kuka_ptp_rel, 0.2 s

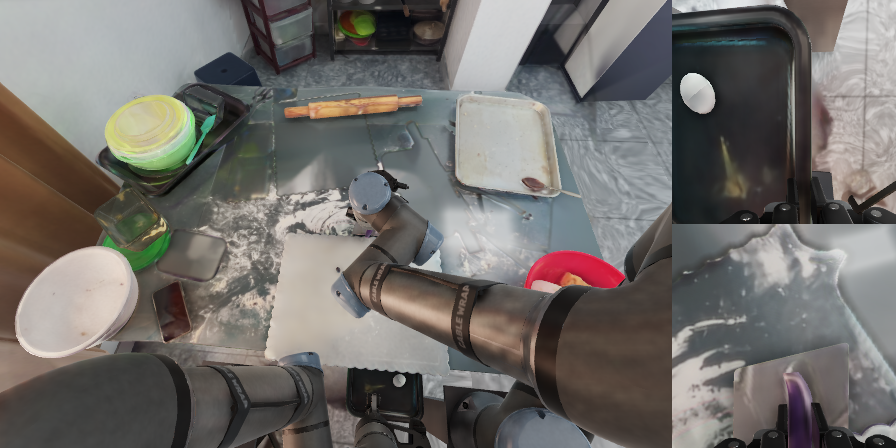R joints -38 -105 -127 -29 74 65, 465 -26 37, 30 -7 -95, -26 -97 -2, 19. L joints -164 -104 -152 -12 100 16, 0 -45 -46, 17 0 -98, -98 0 -17, 12. Camera 70 4 773, 47 9 -88, 9 -99 -5

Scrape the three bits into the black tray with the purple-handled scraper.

R: PTP_REL {A1 -0.12, A2 0.82, A3 0.50, A4 -1.28, A5 0.02, A6 -0.13}
R: GRIP(0.1)
L: GRIP(0.1)
